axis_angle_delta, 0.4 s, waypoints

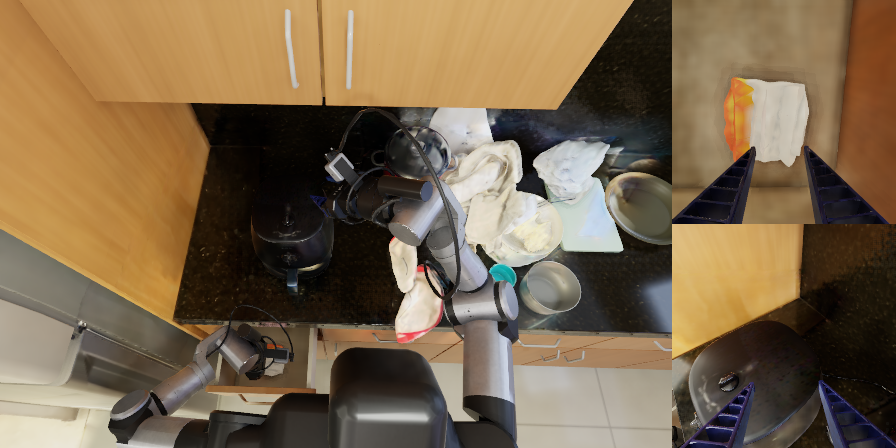R 534 89 345, 49 72 -49, 83 -56 0, 60. L 211 280 -204, 0 -16 -99, -100 0 0, 46. Camera 57 36 1122, 44 2 -90, 3 -100 -1

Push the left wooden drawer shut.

right position: 0.0 0.0 0.0; rotation: 0.08 -0.97 0.23 0.1; gripper: 6.0
left position: 0.1 -0.1 14.5; rotation: 0.23 -0.95 -0.19 0.2; gripper: 4.6
